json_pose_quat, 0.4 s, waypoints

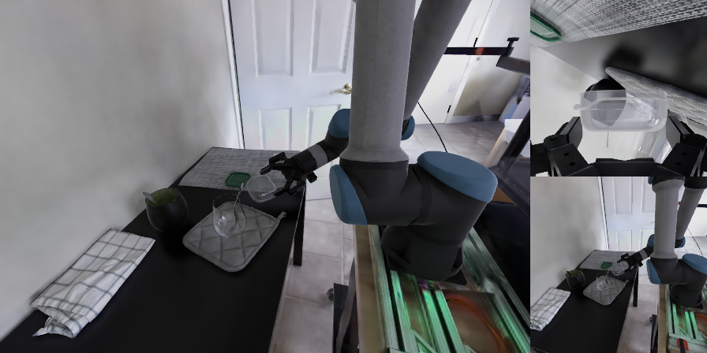R 393 -133 72, 74 60 -30, -67 61 -43, 75. Camera 209 417 467, 28 -79 -54, -95 -30 -6
{"arm": {"position": [0.393, -0.133, 0.072], "rotation": [0.590, -0.439, 0.675, 0.062], "gripper": 0.075}}

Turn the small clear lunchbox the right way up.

{"arm": {"position": [0.391, -0.137, 0.078], "rotation": [0.624, -0.627, 0.465, -0.038], "gripper": 0.065}}
